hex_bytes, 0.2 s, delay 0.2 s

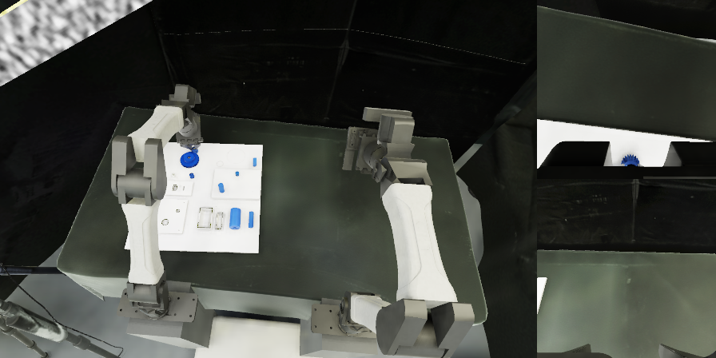R 254 657 443, 5 65 76, 100 1 -8, 73. L -229 866 632, -4 91 41, 100 0 10, 12. Camera 899, 2 86 51, 100 -3 0

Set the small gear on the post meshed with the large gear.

8008008008008008000238038008017F580680AA2C
